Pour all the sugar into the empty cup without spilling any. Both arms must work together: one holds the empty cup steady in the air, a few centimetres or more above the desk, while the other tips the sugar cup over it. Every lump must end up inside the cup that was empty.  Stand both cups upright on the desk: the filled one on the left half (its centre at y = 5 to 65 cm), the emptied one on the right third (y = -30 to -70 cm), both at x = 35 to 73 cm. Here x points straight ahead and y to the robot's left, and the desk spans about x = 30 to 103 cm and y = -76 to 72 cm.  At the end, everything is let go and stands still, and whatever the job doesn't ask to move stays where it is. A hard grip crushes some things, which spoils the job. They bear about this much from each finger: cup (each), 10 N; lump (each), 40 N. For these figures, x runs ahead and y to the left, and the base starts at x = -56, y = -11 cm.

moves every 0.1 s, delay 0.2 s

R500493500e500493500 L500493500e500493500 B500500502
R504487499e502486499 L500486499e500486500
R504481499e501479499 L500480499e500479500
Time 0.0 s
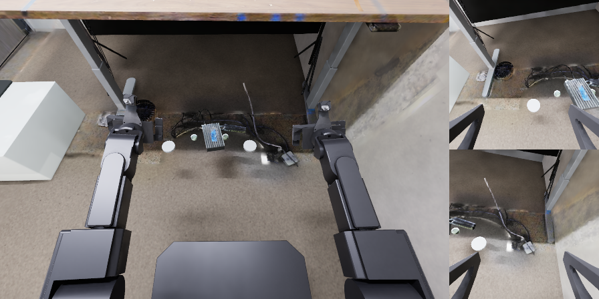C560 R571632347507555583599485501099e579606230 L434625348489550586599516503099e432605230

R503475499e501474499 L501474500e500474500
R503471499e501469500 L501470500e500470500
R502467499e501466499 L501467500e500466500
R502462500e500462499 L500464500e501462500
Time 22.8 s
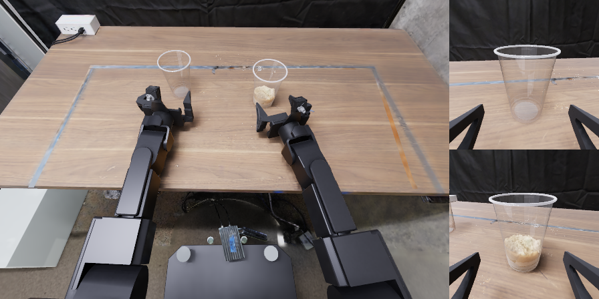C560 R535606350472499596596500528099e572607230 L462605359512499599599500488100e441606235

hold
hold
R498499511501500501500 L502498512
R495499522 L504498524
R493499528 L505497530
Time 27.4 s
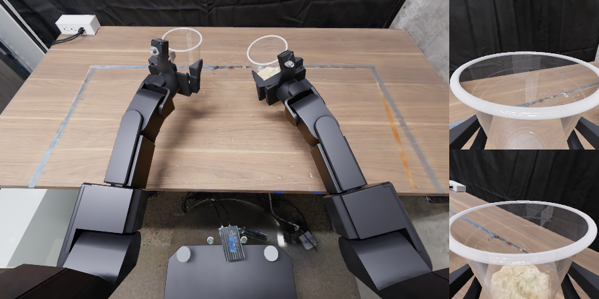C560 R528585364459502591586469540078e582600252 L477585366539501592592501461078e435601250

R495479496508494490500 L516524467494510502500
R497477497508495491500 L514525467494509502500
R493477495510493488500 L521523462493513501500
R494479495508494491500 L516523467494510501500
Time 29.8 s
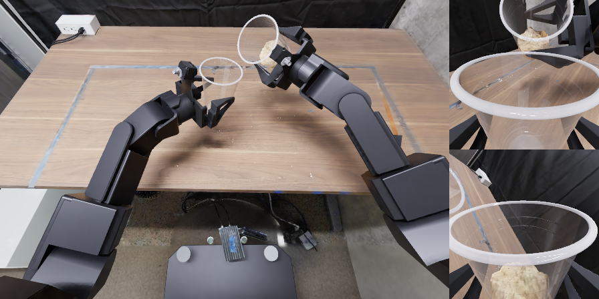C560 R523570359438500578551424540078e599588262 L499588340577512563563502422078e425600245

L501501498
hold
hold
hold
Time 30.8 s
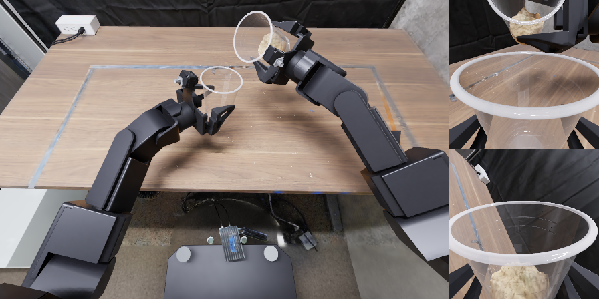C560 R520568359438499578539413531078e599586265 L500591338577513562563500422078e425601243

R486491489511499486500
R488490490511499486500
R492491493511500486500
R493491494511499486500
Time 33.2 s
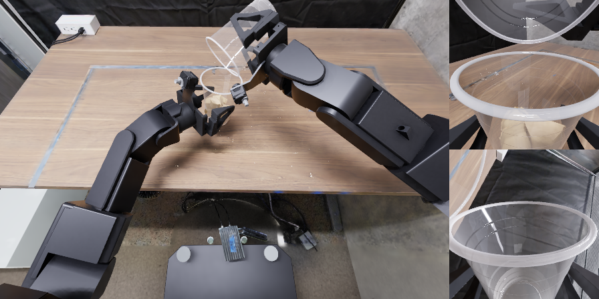C560 R507557348437498577467410471078e605571278 L500591338577514562563500422078e425601243

R499504499
R501504501
R502504501
R502503501
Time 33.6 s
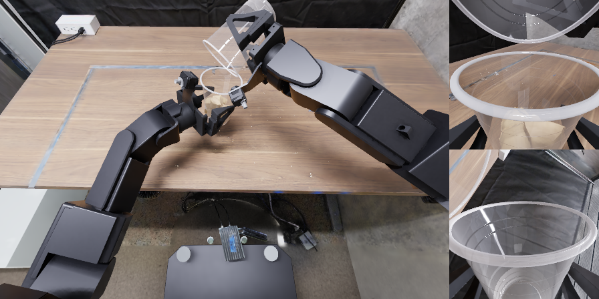C560 R506556347436498577463413467078e605569279 L500591338577514562563500422078e425601243

R502503501
R501503501
R500502501
R500502501
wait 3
R504500503498500503500 L497499501
R507499505495500506500 L494499503501498499500
R514499509492502509500 L490499505501496499500
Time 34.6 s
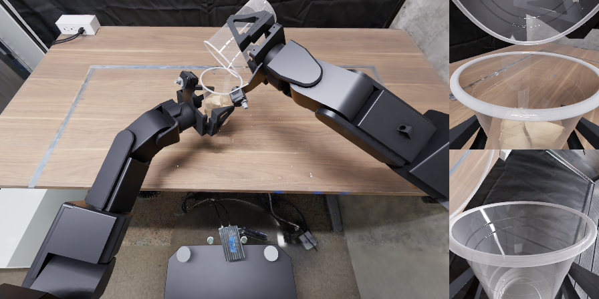C560 R506556347436499577463413468078e606570279 L500591338577514562563500422078e425601243

R521501513491503511500 L486502506500495500500
R525503514489503514500 L484503506500494499500
R530505515487504515500 L482505506500493499500
R533507513488506514500 L481506505499493500500
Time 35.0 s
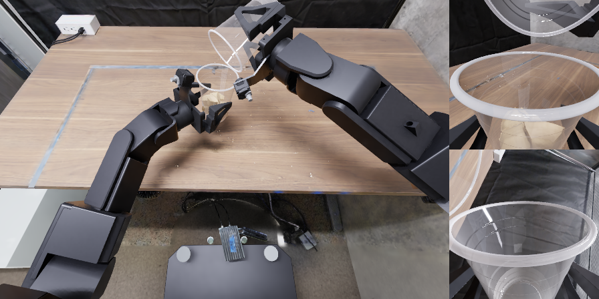C560 R510555350436498577478405480078e607572276 L496590340574511566567501425078e425601242

R535508512488507514500 L481505506499494500500
R536513508488507515500 L481503506500494500500
R539514506490509515500 L480504507501493500500
R541519504489509515500 L480506506500493500500
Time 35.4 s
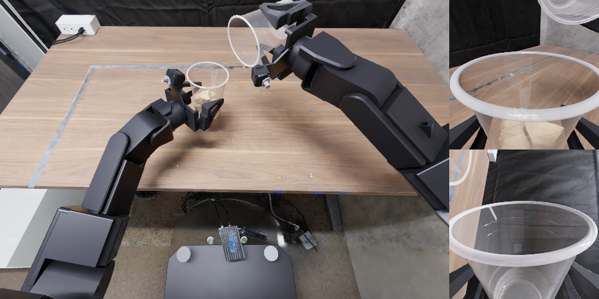C560 R519556353440499580496400495078e609575270 L491590342569510571572500430078e425601240

R541520503489509515500 L480508506499494500500
R542519504490510515500 L480506506500493500500
R542518503491510515500 L479506507500493500500
R541519502491509515500 L480507506499493499500
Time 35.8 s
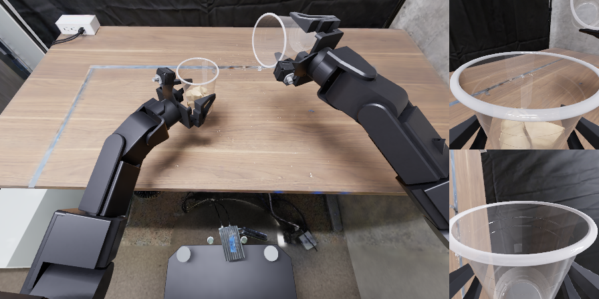C560 R533561354448498586518402509078e611580259 L486589345563507577577501437078e425601239

R542519502491509516500 L480507506499493500500
R543519502491510516500 L480507506500493500500
R542519502492510516500 L481507506500494499500
R541519502493510516500 L481508506499494499500
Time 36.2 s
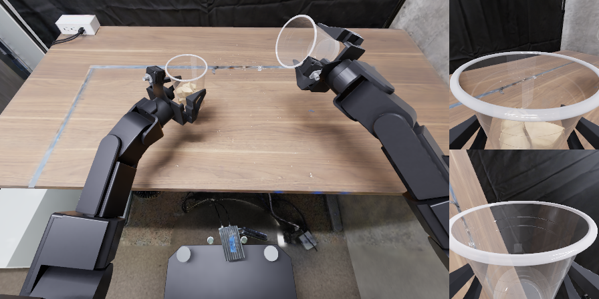C560 R547566354458498591542411517078e612585250 L479589348556504583583501444078e425602238

R540520501493509517500 L481508507499493500500
R540520501493509518500 L481507506499493500500
R539521501494509518500 L481507506499493499500
R538520500495509518500 L482508506500493499500
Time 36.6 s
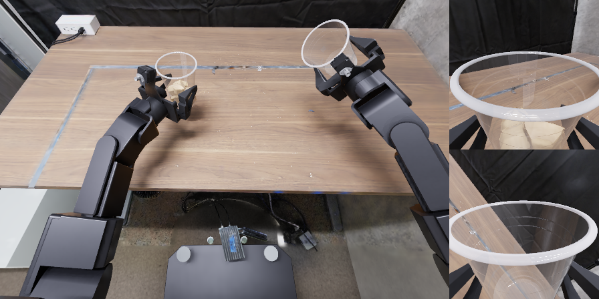C560 R563571354469498595563424519078e612587241 L473589351549503587587501451078e425602237

R539522500494510518500 L483509506500494499500
R539522500495510518500 L484511505499494499500
R539521500496509518500 L483512506499493499500
R539522499496509519500 L485514505499494498500
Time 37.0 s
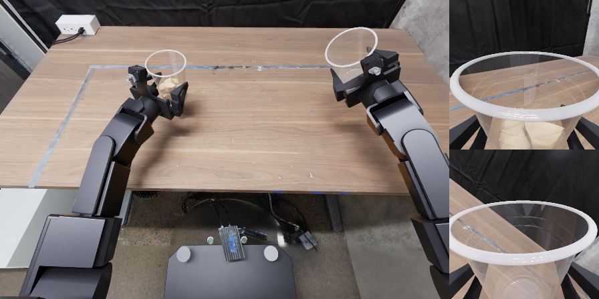C560 R578577355482498598583447514078e610591235 L465590354541500591591502459078e425602237

R540522499496510518500 L487518505499495499500
R539522499497510519500 L489522504499495499500
R539522498497509519500 L490523503498496499500
R539526498497509518500 L494524501498497499500
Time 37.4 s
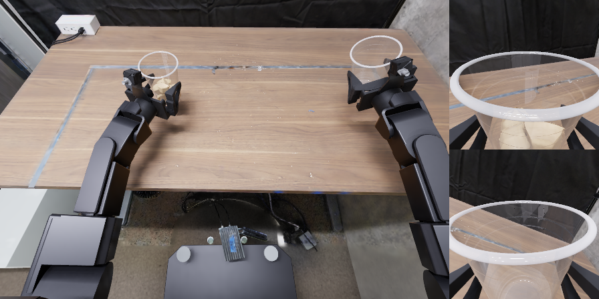C560 R590582355491498600594467508078e607593232 L461593356535498593594502465078e426602236

R538530497498509517500 L496523500498498499500
R526527498498507512500 L498520499497498499500
R517530497498505508500 L499517498
R512529497499503507500 L500514498
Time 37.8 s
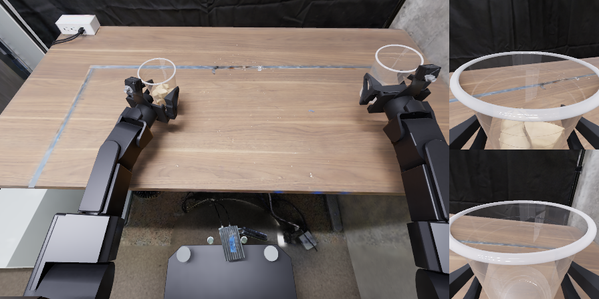C560 R604588356502497600599490498078e605595230 L458599357532498595595501468078e426602236

R513532497497503507500 L501514498
R511526497497503505500 L501513498
R507521497498502503500 L502511498
R504518498499502503500 L502510498
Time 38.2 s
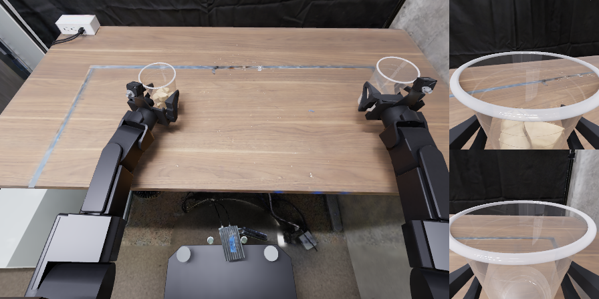C560 R608597356505498600600497495078e603596230 L457602358531498595595501469078e427603236

R503519498499502502500 L502510498
R502517498 L502510498
R502515498 L503509498
R501511499 L503508498
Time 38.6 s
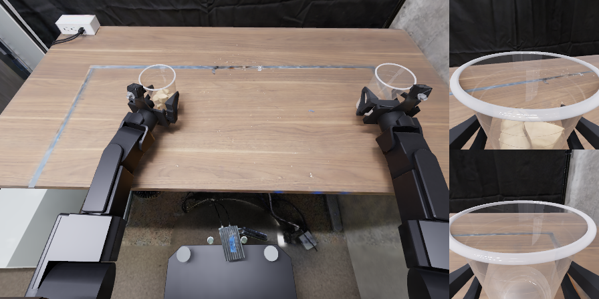C560 R609600355506497600600499494078e602596230 L457603358531498595595501469078e427603236

R500512499 L503508498
R500513499 L503508497
R500513499 L503508497
R499510499 L503507497
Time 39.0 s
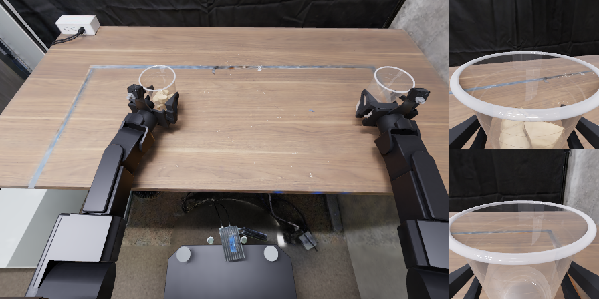C560 R610603355507497600600499493078e602597230 L457604358531498595595501469078e427603236

R498507499 L503507497
R498506499 L503507497
R498506499 L503506498
R498506499 L502503499
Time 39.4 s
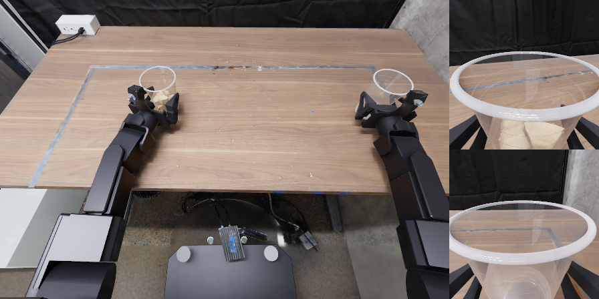C560 R610604355507498600600499493078e602597230 L457605357531499595595500469078e427603236

R499505499
R500502500
hold
R500500500500500501522 L501501500500501500523
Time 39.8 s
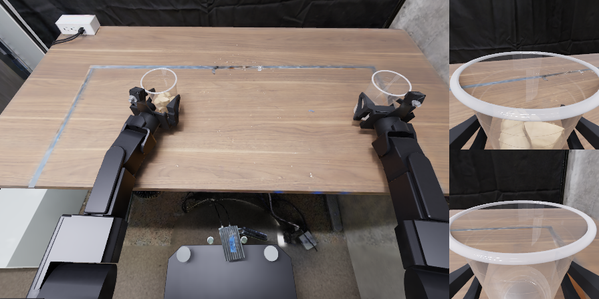C560 R610605355507498600600499493078e601597230 L458606357531499595595500469078e427603236

R500501500499500501522 L500501500500500500523
R500500500499500500513 L499501500500500500514
hold
hold
